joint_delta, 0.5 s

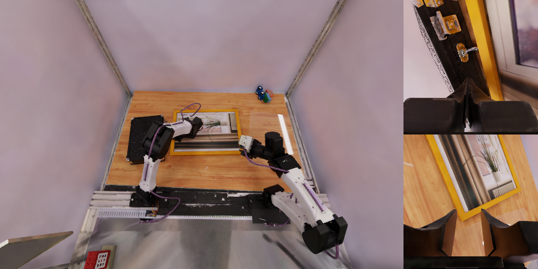R joints 18 44 36 -27 -30 -48, 231 -169 172, 53 69 -49, 84 -35 41, 42. L joints -32 124 81 -49 -57 -2, 370 244 44, 42 72 -55, -29 -46 -84, 0. Camera -167 14 959, 51 2 -86, 1 -100 -2

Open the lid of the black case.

R500500500500500500501 L515502481543503527500
